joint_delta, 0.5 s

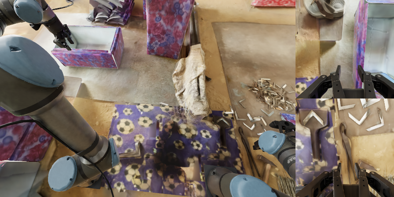R joints -110 -72 -149 -54 91 -14, 182 -548 97, -6 4 -100, -11 -99 -3, 41. L joints -60 -113 -74 -81 88 -62, 652 557 310, 7 1 -100, 100 3 7, 50. Camera 77 7 802, 45 8 -89, 9 -99 -4

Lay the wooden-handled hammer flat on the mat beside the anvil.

R255513472551493492501 L500500500500500500501
